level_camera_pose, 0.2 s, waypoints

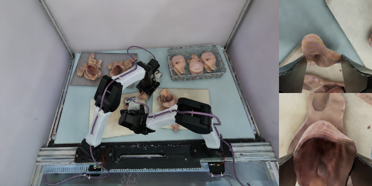R -95 904 411, -26 56 79, 96 4 29, 76. L -17 900 552, 10 99 13, 77 1 -64, 57. Camera 931, -5 85 53, 100 6 0
R476726353474556579596504529076 L496725388510599513577501436057

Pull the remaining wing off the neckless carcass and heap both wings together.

R479730351476561576595500530054 L485718384507599509583499445038
